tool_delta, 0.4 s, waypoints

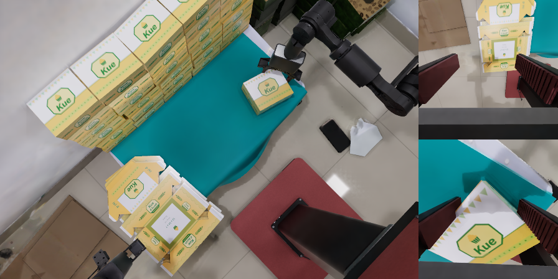R 250 1163 387, -1 100 0, 94 0 -33, 86. L -220 882 -200, -3 100 3, 73 0 68, 86. Camera 1204, 0 99 13, 100 0 0

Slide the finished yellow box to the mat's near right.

R496503500499500501500 L498499501500500500500
